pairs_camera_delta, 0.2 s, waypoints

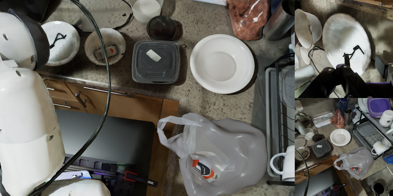R -440 -194 1032, 70 13 70, -71 21 67, 49. Camera 1036, 0 -28 -96

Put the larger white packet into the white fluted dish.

position x=+63 y=-7 z=-31 rotation rx=+6.2 ry=-5.8 rz=+20.0 grip=+2
